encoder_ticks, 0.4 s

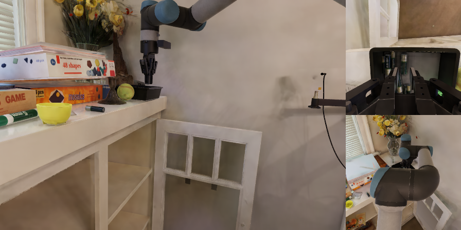R joints -237 -38 54 -107 -92 141, 547 -621 81, -2 -3 -100, 32 95 -4, 21. Camera 458 325 103, -2 -98 -18, -100 1 6
-653,1620,2658,832,1005,3654,21

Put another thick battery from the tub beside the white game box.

-658,1634,2678,800,1014,3650,21
